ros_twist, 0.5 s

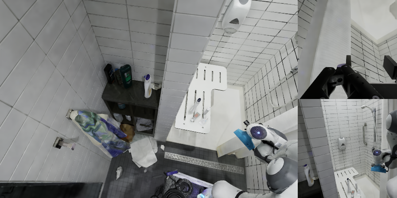R 510 -182 132, 42 -36 -83, 66 75 1, 59. Camera -13 416 1217, 44 13 -89, 29 -96 1

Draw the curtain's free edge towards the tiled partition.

twist: {linear: {x: -0.049, y: -0.123, z: 0.224}, angular: {x: -0.11, y: -0.11, z: -0.26}}
gripper: {position: 0.059}
